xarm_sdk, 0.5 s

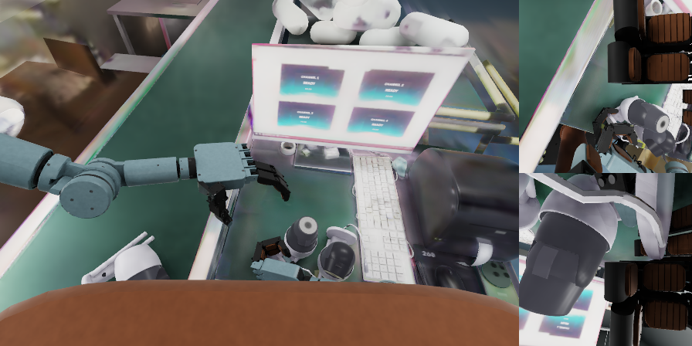R 309 -47 37, 90 -34 -28, -37 -93 -6, 8, tips -68 -90 84, -78 -120 115, -53 -125 110, -14 -81 61, 5 -91 52. L 345 44 211, -19 5 -98, 59 -79 -15, 122, tips -79 55 118, -108 193 102, -83 204 99, -12 82 61, 8 91 52. Base. Camera 62 3 689, 62 2 -79, 1 -100 -1
right.set_servo_cartesian([309.4, -46.9, 37.5, -167.8, -73.3, -33.6])
right.set_gripper_position(49)
right.move_thumb(-67.6, -90.4, 83.8)
right.move_index(-77.9, -120.0, 114.8)
right.move_middle(-52.6, -124.8, 110.4)
right.move_ring(-14.0, -81.0, 60.9)
right.move_little(5.5, -91.5, 52.2)
left.set_servo_cartesian([345.1, 44.0, 210.9, -171.3, 7.0, 37.9])
left.set_gripper_position(708)
left.move_thumb(-78.9, 55.5, 118.3)
left.move_index(-108.3, 192.9, 102.0)
left.move_middle(-82.6, 203.9, 98.8)
left.move_ring(-12.1, 82.3, 60.7)
left.move_little(8.3, 91.3, 51.9)
base.move(0.0, 0.0, 0.0)

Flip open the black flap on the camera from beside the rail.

right.set_servo_cartesian([309.2, -47.0, 37.4, -167.9, -73.3, -33.5])
right.set_gripper_position(0)
right.move_thumb(-68.2, -90.3, 84.5)
right.move_index(-78.3, -120.6, 115.0)
right.move_middle(-52.9, -125.7, 110.7)
right.move_ring(-14.1, -81.4, 61.7)
right.move_little(5.5, -91.7, 52.8)
left.set_servo_cartesian([267.0, -3.5, 186.7, -166.8, 2.9, 20.0])
left.set_gripper_position(715)
left.move_thumb(-78.9, 55.8, 118.2)
left.move_index(-108.1, 192.5, 102.3)
left.move_middle(-82.3, 203.3, 99.2)
left.move_ring(-12.1, 82.4, 61.0)
base.move(-0.1, -0.2, 0.0)
